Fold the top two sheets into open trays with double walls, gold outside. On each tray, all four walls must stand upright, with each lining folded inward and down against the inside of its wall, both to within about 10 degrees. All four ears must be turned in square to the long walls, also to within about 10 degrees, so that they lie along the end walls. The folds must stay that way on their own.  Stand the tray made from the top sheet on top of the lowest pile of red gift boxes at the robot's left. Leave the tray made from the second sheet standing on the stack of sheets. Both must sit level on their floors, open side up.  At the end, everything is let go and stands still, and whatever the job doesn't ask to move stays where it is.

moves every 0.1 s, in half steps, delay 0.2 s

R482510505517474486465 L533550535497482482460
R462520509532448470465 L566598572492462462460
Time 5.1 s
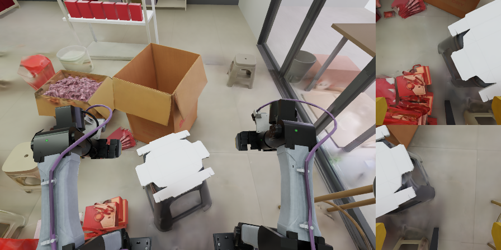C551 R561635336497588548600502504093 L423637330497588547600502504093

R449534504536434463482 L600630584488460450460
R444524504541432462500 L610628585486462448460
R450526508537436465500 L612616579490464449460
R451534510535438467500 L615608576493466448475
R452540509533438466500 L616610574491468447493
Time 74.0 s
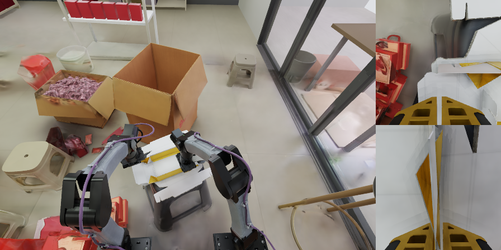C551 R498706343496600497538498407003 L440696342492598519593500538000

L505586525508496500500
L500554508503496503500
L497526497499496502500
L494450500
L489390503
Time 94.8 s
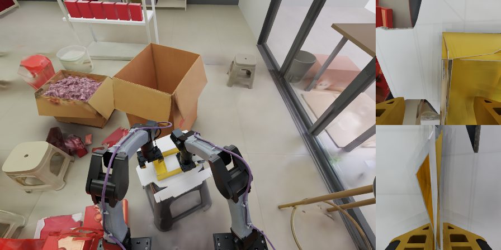C551 R498706343496600497538499407003 L457701346502600494592501540050

L493538502501502498479
L493532502501502498489
L501522504501502498486
L510514509502504499486
L514508510502504499492
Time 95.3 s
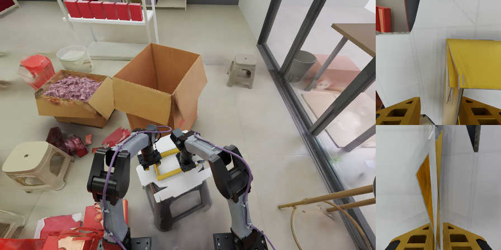C551 R498706343496600497538499407003 L456706346502600493591501541024

L517506511
L510504509504502499483
L506500508504502499484
L502496507
L504494507502502499500
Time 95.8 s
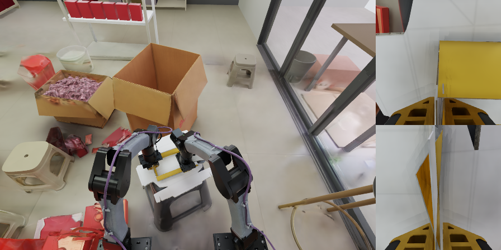C551 R497706343495600497538499408003 L457707346502600493592501539003

L504494507
L504494507
L504494507
L504494507
L504494507
L504494507
L504494507
L502494507
L502494507
L502494507
L504494507
L502496507
L503496505
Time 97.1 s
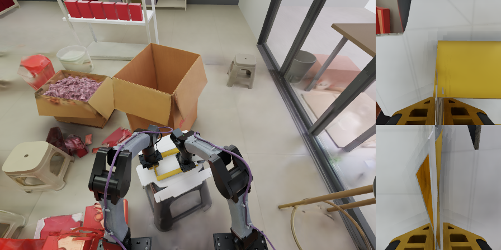C551 R497705343495600497538499407003 L457707346501600493592501539003

L503498505
L503498503
L503498505
L503498505
L503498505
R504504495496500499540 L501498504
R507504492495500496540 L501498504
R505464491498500499528
R502422492501500502500 L498506491
